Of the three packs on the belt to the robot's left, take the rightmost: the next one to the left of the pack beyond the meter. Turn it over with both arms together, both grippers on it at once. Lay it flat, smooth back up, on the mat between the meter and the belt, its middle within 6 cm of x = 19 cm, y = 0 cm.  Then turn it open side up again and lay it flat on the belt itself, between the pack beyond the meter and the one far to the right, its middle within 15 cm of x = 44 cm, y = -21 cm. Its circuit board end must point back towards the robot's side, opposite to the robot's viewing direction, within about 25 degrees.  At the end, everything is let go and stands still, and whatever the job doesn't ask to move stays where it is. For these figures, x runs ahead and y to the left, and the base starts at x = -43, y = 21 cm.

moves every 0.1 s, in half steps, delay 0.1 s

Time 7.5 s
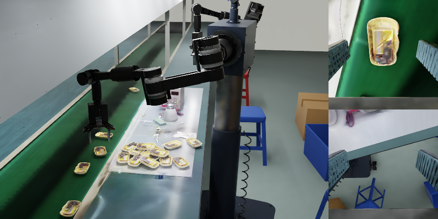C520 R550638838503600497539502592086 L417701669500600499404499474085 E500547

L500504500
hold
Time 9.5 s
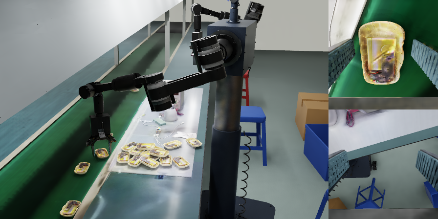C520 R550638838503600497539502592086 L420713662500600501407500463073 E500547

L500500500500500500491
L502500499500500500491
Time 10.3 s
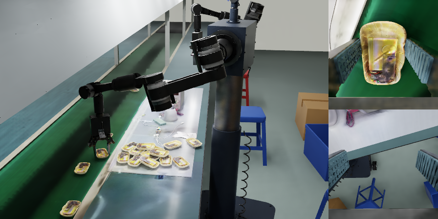C520 R550638838503600497539502592086 L420713662500600501407500463059 E500547

R496502489497502499500 L500486500500500500495
R486500463490508495500 L500466500500500500506
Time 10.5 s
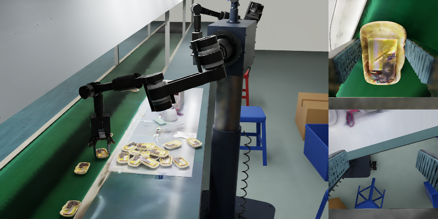C520 R550638836504600495540503592086 L421711662500600501407500464059 E500547

R476500438484514491500 L503446501
R465500409476518488500 L510438503504502500500
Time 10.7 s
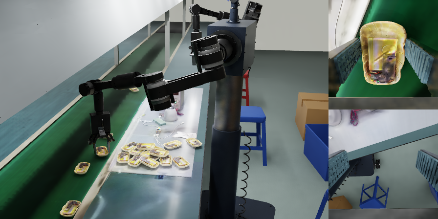C520 R547638828507599487547508588086 L421705662500600501407500464059 E500547

R457500388471522486500 L519438504509504501500
R453500379468522484500 L534446504519506504500
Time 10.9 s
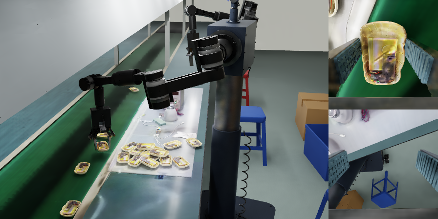C520 R543637820509597479553513584086 L423700663500600504406501465059 E500547

R451500375468522484500 L545452506527510502500
R451500375468524484500 L551454504531510503500
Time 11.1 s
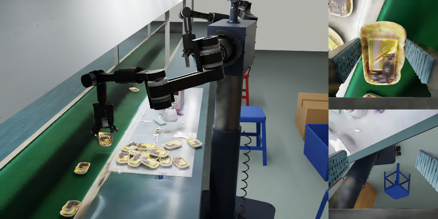C520 R538637807512593466561519577086 L428695664499599513405504469059 E500547

R451500375468524484500 L552454508534510504500
R451500375468524484500 L553454505534512504500
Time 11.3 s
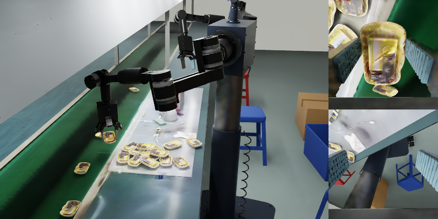C520 R532637794514588455569524568086 L433690665498597526403505474059 E500547

R451500375468524484500 L553454505534510504500
R451500375468524484500 L554452507536510503500
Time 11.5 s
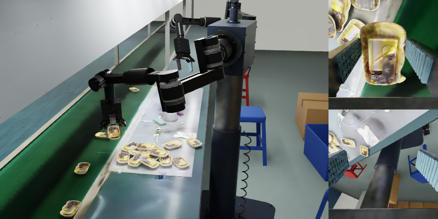C520 R525637777513579441578528555086 L441683667498591541402507482059 E500547

R452500377468524484500 L554452507535510501500
R452500377468524484500 L554454507535510501500
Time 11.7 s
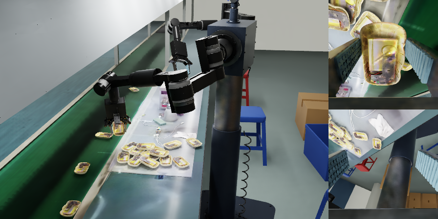C520 R521637767512573433583529547086 L445680667500586550401508486059 E500547

R452500375468526484500 L555454509536510503500
R452498375468526484500 L556454506533510502500
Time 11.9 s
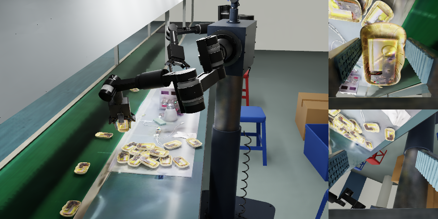C520 R516637754509564424589529535086 L451674669501579561401507492059 E500547

R452498377468524484500 L556452506533510502500
R452500377468524483500 L555452509535510502500
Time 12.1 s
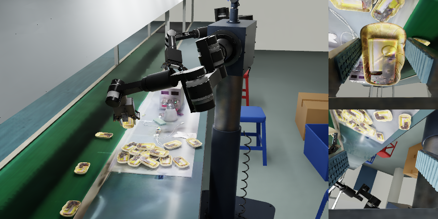C520 R510636741505554416593528523086 L457669670503571571400506498059 E500547

R452500377468526483500 L554454507534510500500
R454498376466526485500 L555452509535510502500
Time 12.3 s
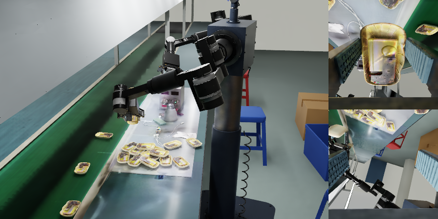C520 R505636728499544410596524511086 L463664671506561579400505503059 E500547

R454498376468526484500 L555452509535510502500
R453500372468524483500 L557452508534510500500
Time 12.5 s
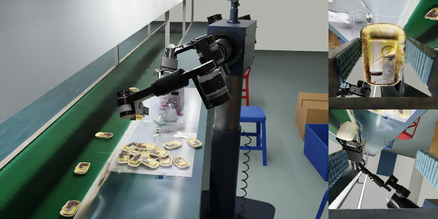C520 R498636712490530405598518496086 L470658672509548587400502510059 E500547

R452500371468524484500 L557452508534512500500
R461502388475520486500 L552454508533512502500
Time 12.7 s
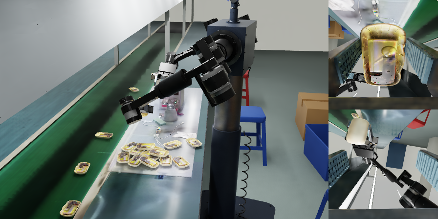C520 R493636699483521404598511486086 L477652673514536592401499515059 E500547

R468502401480516488500 L553454510533510502500
R480502431487508494500 L544464509528508500500
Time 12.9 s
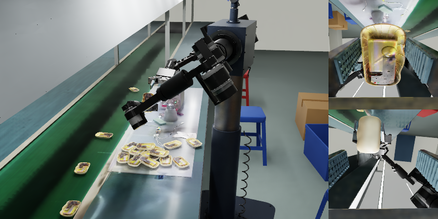C520 R490636690479515403598507480086 L482648674517526595402496518059 E500547

R492502456494504496500 L536472505522508500500
R495502481 L520484503513504499500
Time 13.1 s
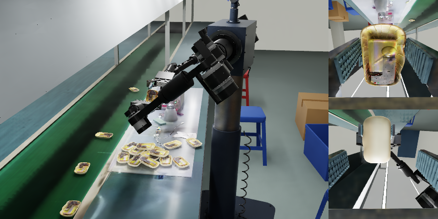C520 R489636686478514403598506479086 L486645675519519596402494520059 E500547

R499500492 L509492501
L503498501
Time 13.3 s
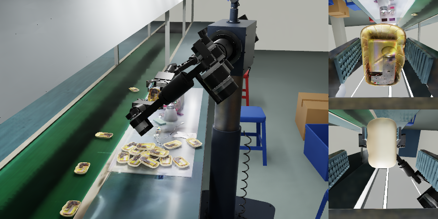C520 R489636685478514403598506479086 L486645675519518596402495520059 E500547

L500500500
hold
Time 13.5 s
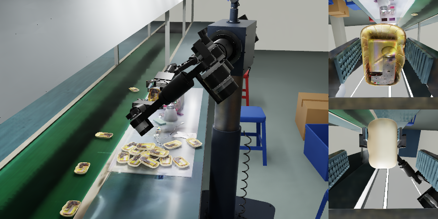C520 R489636685478514403598506479086 L486645675519518596402495520059 E500547

hold
R500500496
R500498494
R499496481498498501495
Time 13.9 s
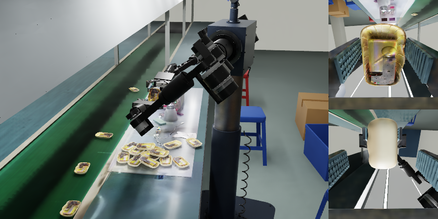C520 R489636685478514403598506479086 L486645675519518596402495520059 E500547

R496496472498498501495
R493500460500498500493
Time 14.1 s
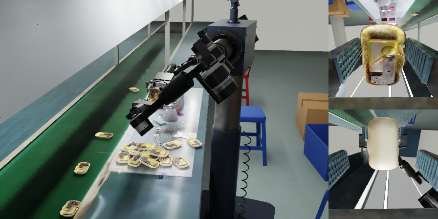C520 R488636682479513403598506479081 L486645675519518596402495520059 E500547

R492504452
R494504455
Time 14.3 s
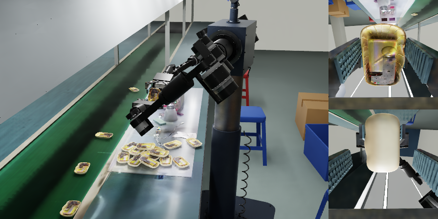C520 R487636677479513403598506480079 L486645675519518596402495520059 E500547

R495504464
R497502480498500501495
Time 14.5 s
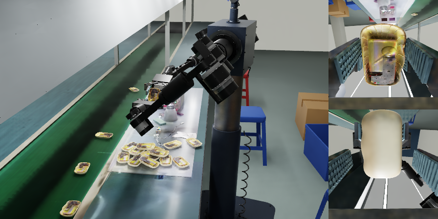C520 R487637674479513403598506480079 L486645675519518596402495520059 E500547

R500500489498500501495
R500500496500500500491
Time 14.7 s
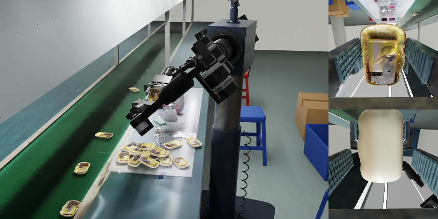C520 R487637672479513403598506480073 L486645675519518596402495520059 E500547

R499500498500500500491
R500500500500500500491
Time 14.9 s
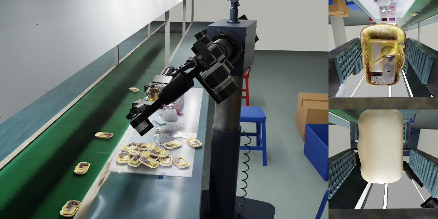C520 R487637672479513403598506480067 L486645675519518596402495520059 E500547

R500500500500500500491
R500500500500500500491
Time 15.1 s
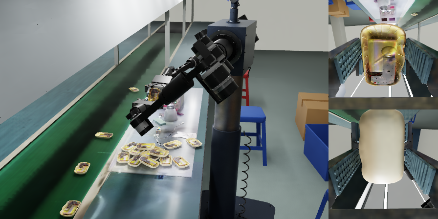C520 R486637672479513403598506479062 L486645675519518596402495520059 E500547

R500500500500500500491
R500500500500500500491
